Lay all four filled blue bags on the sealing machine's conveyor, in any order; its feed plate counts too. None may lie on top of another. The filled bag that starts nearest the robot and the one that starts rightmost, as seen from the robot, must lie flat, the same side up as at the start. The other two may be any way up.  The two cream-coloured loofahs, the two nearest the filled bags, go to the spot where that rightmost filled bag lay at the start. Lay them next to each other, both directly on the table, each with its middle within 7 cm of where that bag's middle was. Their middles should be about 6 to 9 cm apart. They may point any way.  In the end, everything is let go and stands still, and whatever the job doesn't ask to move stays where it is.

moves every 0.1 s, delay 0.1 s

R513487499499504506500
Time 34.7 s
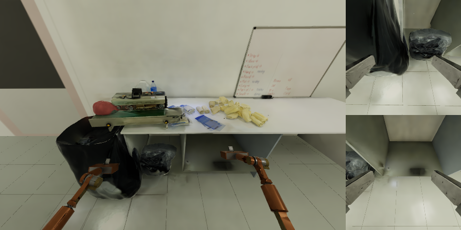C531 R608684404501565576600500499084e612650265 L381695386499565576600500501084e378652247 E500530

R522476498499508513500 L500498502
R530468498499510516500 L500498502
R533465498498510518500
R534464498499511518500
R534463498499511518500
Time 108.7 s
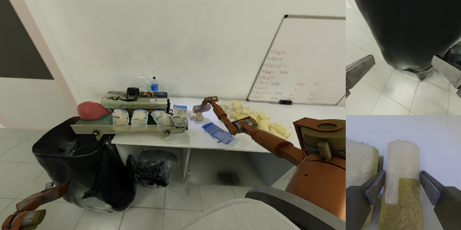C535 R576662495504581559599488509047e597606371 L332695328469565569592500540084e385652199 E477534

hold
hold
R501501500500500500514
R501501500500500500514
R499485497
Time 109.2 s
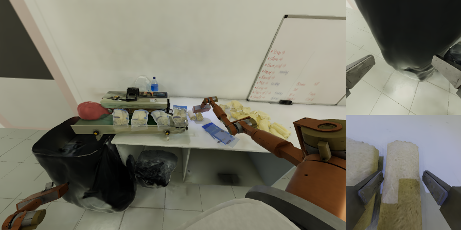C535 R576662495504581559599488509059e597606370 L332695328469565569592500540084e385652199 E477534

R499469494
R500462491
R500458490
R500456484
R499452480
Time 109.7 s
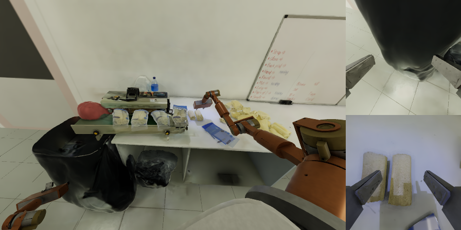C535 R575645490505581559599487509060e601606370 L332695328469565569592500540084e385652199 E477534

R499458482
R499465484e500501499
R500482491e497502499
R500496499
hold
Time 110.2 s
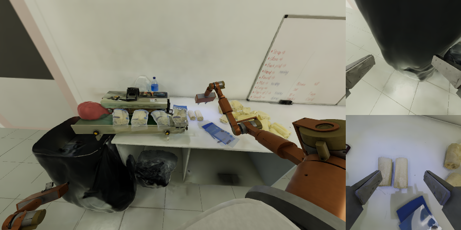C535 R575628482504580559599488509060e603606370 L332695328469565569592500540084e385652199 E477534

hold
hold
hold
hold
hold
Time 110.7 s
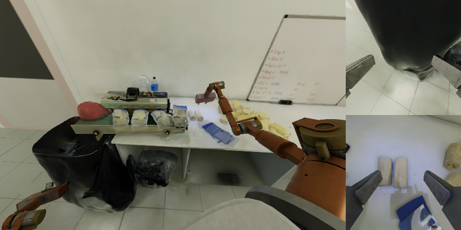C535 R575628482504581559599488509060e603606370 L332695328469565569592500540084e385652199 E477534

hold
hold
hold
hold
hold
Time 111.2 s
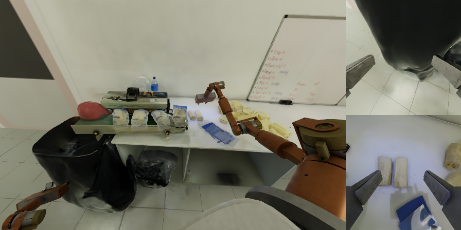C535 R575628482504581559599488509060e603606370 L332695328469565569592500540084e385652199 E477534

hold
hold
hold
hold
hold
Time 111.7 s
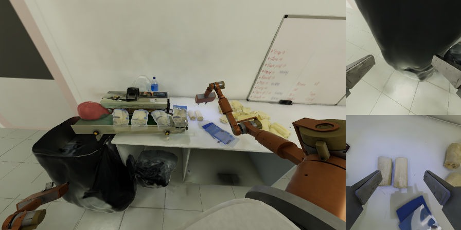C535 R575628482504581559599488509060e603606370 L332695328469565569592500540084e385652199 E477534

done
